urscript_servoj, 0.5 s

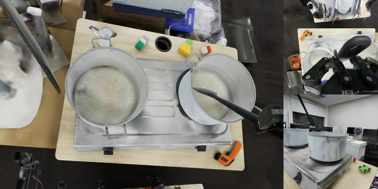R joints -28 -9 2 -67 -2 50 -19, 334 -156 611, -15 2 -99, 11 99 0, 33. Camera 306 200 983, 24 -24 -94, -5 -97 23
servoj([-0.4812, -0.1566, 0.0406, -1.1682, -0.0308, 0.8764, -0.3319])
rq_move(158)

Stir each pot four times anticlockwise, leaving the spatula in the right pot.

servoj([-0.5201, -0.0111, -0.0127, -1.0859, -0.0889, 0.8955, -0.4017])
rq_move(255)
